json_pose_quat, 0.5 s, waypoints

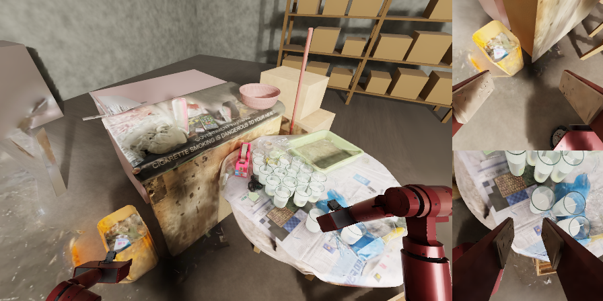R 580 -340 193, 42 2 -91, 26 -96 10, 29. L 545 401 -39, 59 0 -80, -1 -100 -1, 74. Base. Camera 220 -2 762, 79 0 -62, 0 -100 1
{"right": {"position": [0.580, -0.340, 0.193], "rotation": [0.022, 0.966, 0.141, 0.213], "gripper": 0.029}, "left": {"position": [0.545, 0.401, -0.039], "rotation": [0.004, -0.950, 0.004, -0.312], "gripper": 0.074}, "base": [0.000, 0.000, 0.000]}

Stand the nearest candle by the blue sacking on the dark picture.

{"right": {"position": [0.581, -0.340, 0.194], "rotation": [0.023, 0.966, 0.142, 0.215]}, "left": {"gripper": 0.073}, "base": [0.024, -0.006, 0.028]}
